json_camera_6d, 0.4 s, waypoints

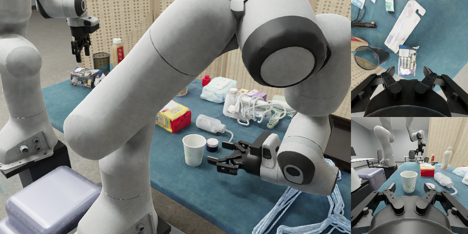R 127 107 945, -79 -16 59, 59 -41 69, 85. L -433 -279 1451, -1 86 52, -18 51 -84, 85. Camera 653, 1 -86 -52
{"right": {"position": [0.127, 0.107, 0.945], "rotation": [-0.132, -0.897, -0.422, 0.592, -0.413, 0.692], "gripper": 0.085}, "left": {"position": [-0.433, -0.279, 1.451], "rotation": [0.983, 0.103, -0.149, -0.181, 0.507, -0.843], "gripper": 0.085}}

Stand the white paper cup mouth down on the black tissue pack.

{"right": {"position": [0.107, 0.103, 0.955], "rotation": [-0.134, -0.898, -0.420, 0.594, -0.411, 0.692], "gripper": 0.085}, "left": {"position": [-0.435, -0.267, 1.470], "rotation": [0.978, 0.115, -0.172, -0.206, 0.506, -0.838], "gripper": 0.085}}
